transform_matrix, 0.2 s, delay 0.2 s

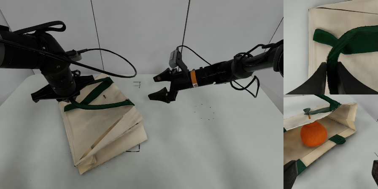R 451 -48 122, 18 89 -41, 98 -20 -2, 99. L 369 232 150, 38 24 -89, 51 -86 -2, 13. Camera 15 -12 496, 73 2 -69, 2 -100 -1
right matrix: 0.102 0.979 0.179 0.451 0.401 -0.205 0.893 -0.048 0.910 -0.019 -0.413 0.122; gripper: 0.099
left matrix: 0.768 0.515 0.381 0.369 0.453 -0.857 0.245 0.232 0.452 -0.015 -0.892 0.150; gripper: 0.013

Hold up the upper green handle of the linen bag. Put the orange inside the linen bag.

right matrix: 0.101 0.979 0.174 0.450 0.394 -0.200 0.897 -0.051 0.913 -0.022 -0.407 0.127; gripper: 0.100
left matrix: 0.793 0.523 0.313 0.368 0.477 -0.852 0.215 0.230 0.379 -0.021 -0.925 0.088; gripper: 0.007
